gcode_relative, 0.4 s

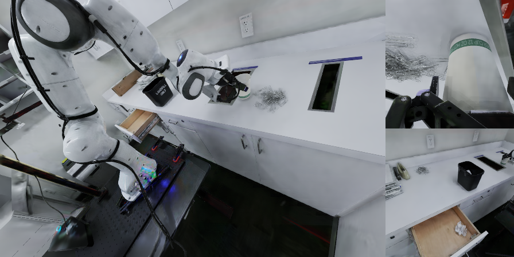R 579 -320 67, 53 -31 -79, 50 87 -1, 87. Camera 34 -598 465, 39 64 -66, 53 -74 -41

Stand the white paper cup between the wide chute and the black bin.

G91 G1 X-0.4 Y-0.1 Z0.2 A0.0 B0.0 C0.0 S80.2
